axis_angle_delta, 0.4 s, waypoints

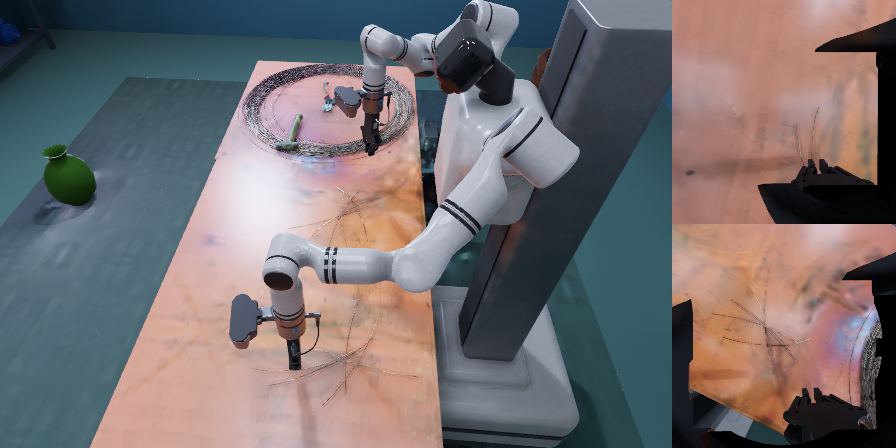R 232 -266 139, 0 0 -100, 48 -87 0, 12. L 364 362 39, 0 0 -100, 18 -98 0, 12. Camera 244 816 930, 6 -70 -71, -100 -8 0

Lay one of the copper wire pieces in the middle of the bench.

right position: 0.0 0.0 0.0; gripper: 1.2
left position: 0.4 0.1 -3.2; rotation: -0.44 -0.89 0.14 0.1; gripper: 1.1
